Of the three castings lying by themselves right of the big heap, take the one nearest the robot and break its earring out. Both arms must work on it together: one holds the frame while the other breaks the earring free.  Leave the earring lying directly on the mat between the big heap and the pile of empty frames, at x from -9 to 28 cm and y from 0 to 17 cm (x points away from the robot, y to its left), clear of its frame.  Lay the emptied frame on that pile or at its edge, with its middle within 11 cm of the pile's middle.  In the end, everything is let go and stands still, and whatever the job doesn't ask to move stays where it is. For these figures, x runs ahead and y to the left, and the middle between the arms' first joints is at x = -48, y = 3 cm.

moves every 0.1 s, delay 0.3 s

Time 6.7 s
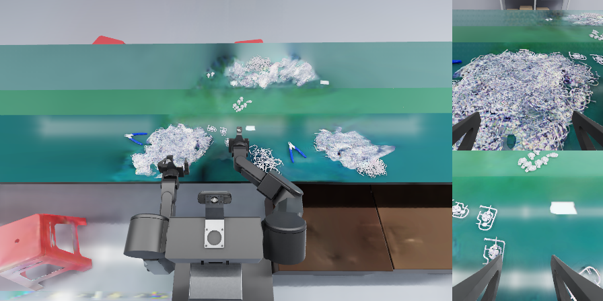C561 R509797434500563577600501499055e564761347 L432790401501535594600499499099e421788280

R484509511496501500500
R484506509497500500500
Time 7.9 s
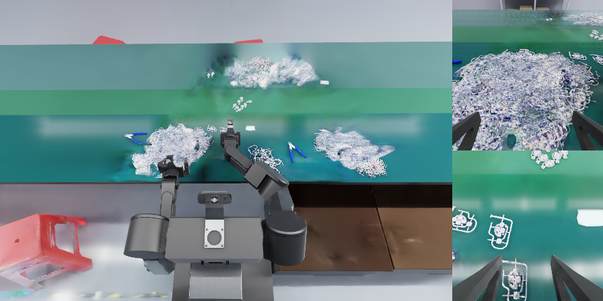C561 R501800442502569572600499498055e551757355 L432790401501535594600499499099e421788280

R494503499
R495502499
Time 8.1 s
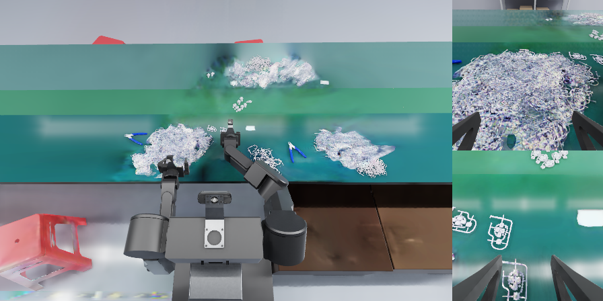C561 R501801442502569572600499498055e551757355 L432790401501535594600499499099e421788280

R498501500
hold
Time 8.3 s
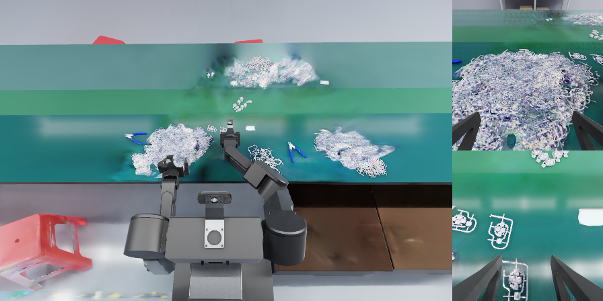C561 R500801442502570572600499498055e551757355 L432790401501535594600499499099e421788280

hold
hold
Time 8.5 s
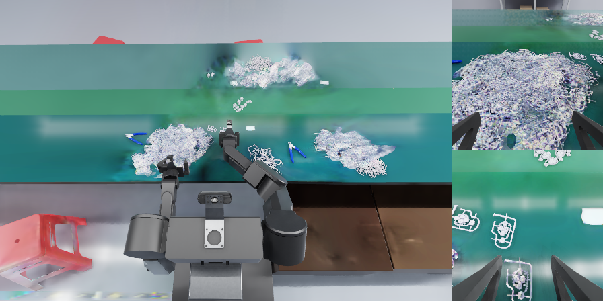C561 R500801442502570571600499498055e550757355 L432790401501535594600499499099e421788280

hold
hold
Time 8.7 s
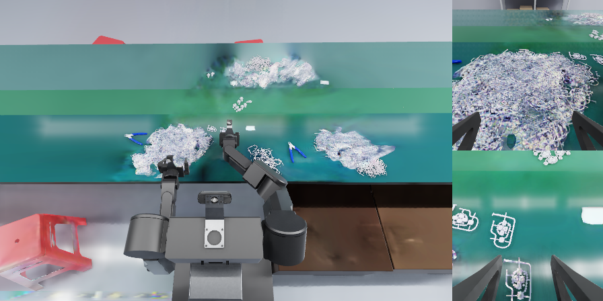C561 R500802442502570571600499498055e550757355 L432790401501535594600499499099e421788280

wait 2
R495503492
R492505486
R489506484
R488510486
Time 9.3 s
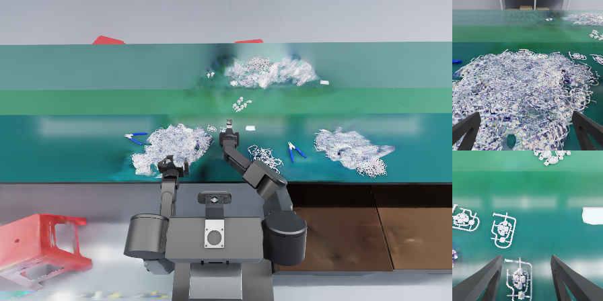C561 R500801442503570571600499497055e550757355 L432790401501535594600499499099e421788280

R492512490
R496512494
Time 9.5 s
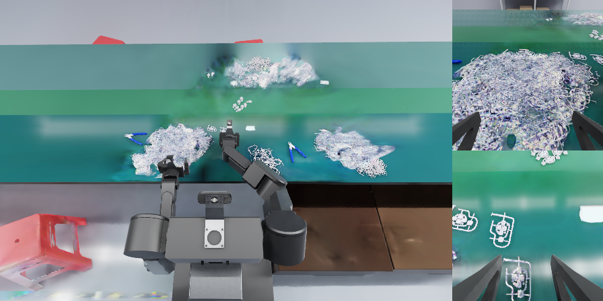C561 R499802440503570571600500496055e549758355 L432790401501535594600499499099e421788280

R499513495
R501515495
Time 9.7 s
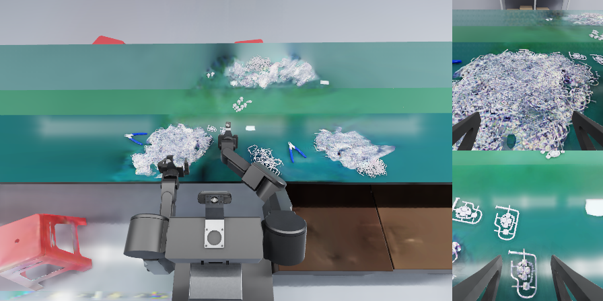C561 R498803439502570572600500497055e549759354 L432790401501535594600499499099e421788280

R501515495
R501515495
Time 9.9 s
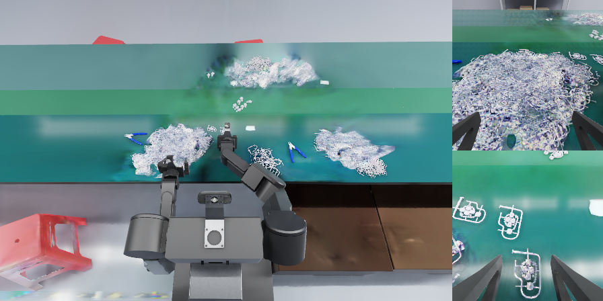C561 R497804439502569572600500498055e548759353 L432790401501535594600499499099e421788280

R501515495
R502512495
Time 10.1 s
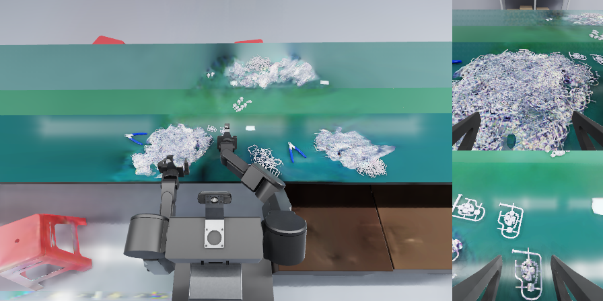C561 R497805439502569572600499498055e548759353 L432790401501535594600499499099e421788280

R502509495
R501507495
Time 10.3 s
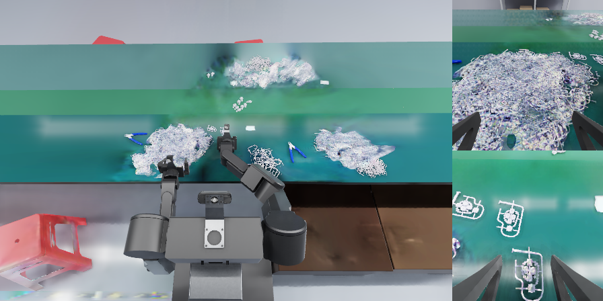C561 R497807439502569572600499498055e547760353 L432790401501535594600499499099e421788280

R501506496
R501506496
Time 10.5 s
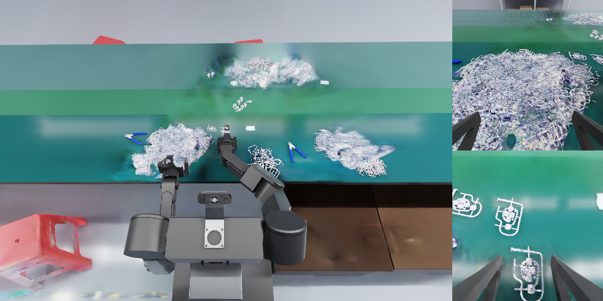C561 R497808439502569572600499498055e547760353 L432790401501535594600499499099e421788280

R501506495
R501506496
R500505497
R501505497
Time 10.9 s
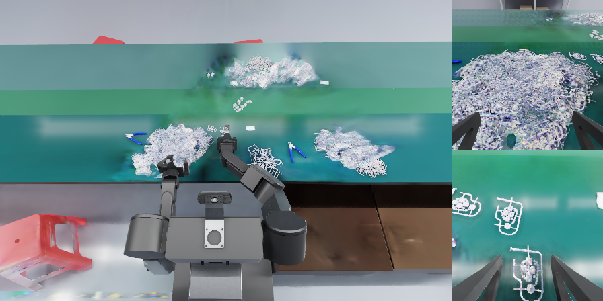C561 R497808438502569572600499498055e547760353 L432790401501535594600499499099e421788280

R500504497499500500460 L505497502495502498460
R501504497499500500460 L511494504491504495460
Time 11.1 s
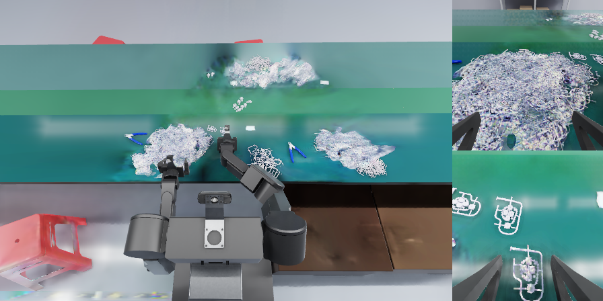C561 R497808438502569572600500498055e547760352 L432790401501535594600499499099e421788280

R502504497499500500460 L514484508492505494460
R502504498499500500469 L513480511493506494460
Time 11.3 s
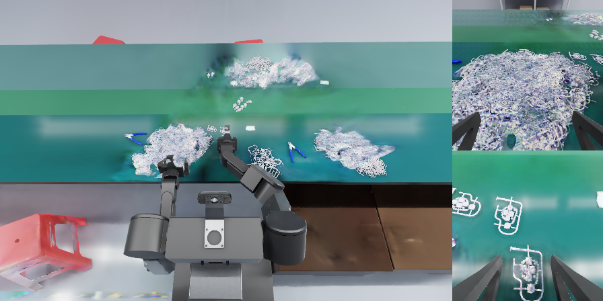C561 R496808438501569572600500498042e547760352 L433792400502540591600498499087e421788281

R503504498499500500469 L513483510492506494460
R503504498499500500469 L512486509492505495464
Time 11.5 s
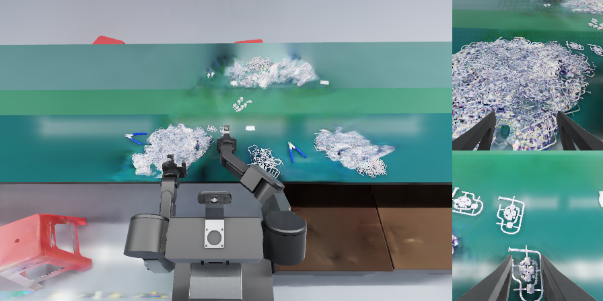C561 R496808438501569572600500498032e547761352 L435791401507548588600493496050e421788283

R503497498 L512486510492505495483
R503490498 L514488509492505494500
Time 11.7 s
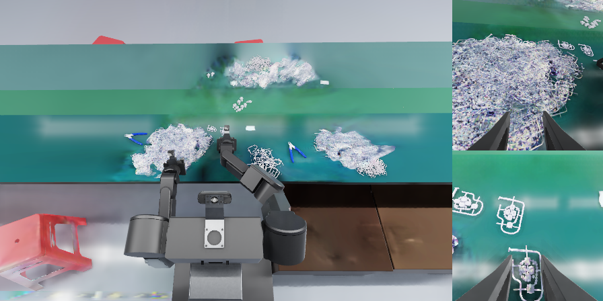C561 R496808438501569572600500498032e547761352 L439790402513554583599487492016e421788288

R501485497500492500490 L515489510491505494500
R499482498503483499490 L516493509490505494500
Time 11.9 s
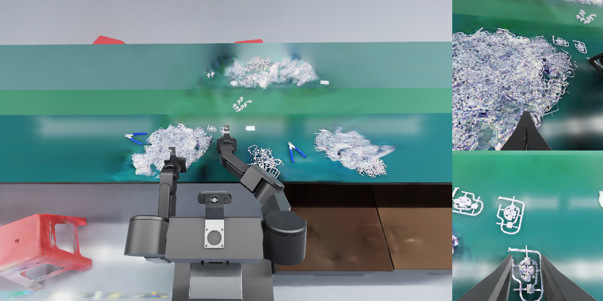C561 R496808438501570572600500498032e547761352 L441788403518560578598483490000e421788292

R506481497504481499490 L517494511491506494500
R506483495503482499490 L519497510490506493500
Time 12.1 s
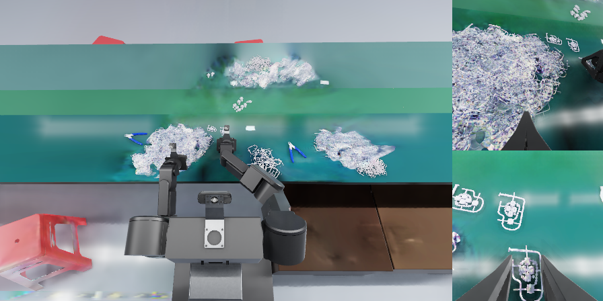C561 R494807436497572569600502502032e549760352 L443786403523564573597478488000e421787297

R499483493503481500490 L520499510489505493500
R496485491502480500490 L520499510489505493500
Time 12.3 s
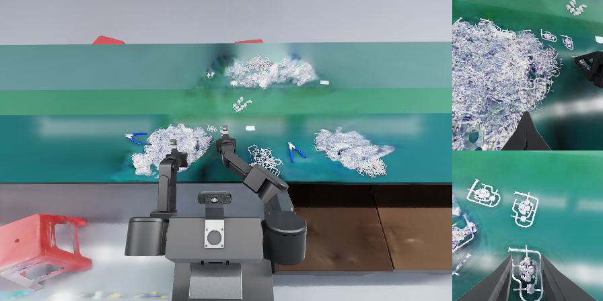C561 R494806435488571569599501516032e555760352 L446785405529568568595474486000e421787302

R499485492503481499490 L521500509489506493500e495492527
R502484495504482499490 L519501509489506493500e491490526
